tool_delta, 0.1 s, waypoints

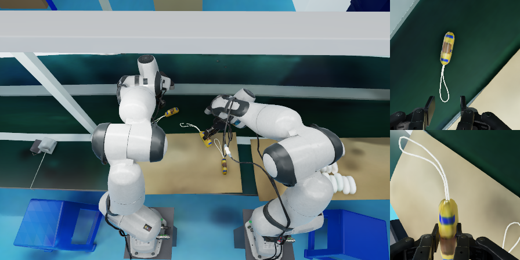R 41 1114 524, -53 82 -22, 63 56 54, 27. L -225 1078 712, 1 100 -2, 64 -2 -77, 41. Camera 1248, -2 89 45, 100 2 0

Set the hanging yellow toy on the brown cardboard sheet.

R430470528458486543473 L484472562502501494499
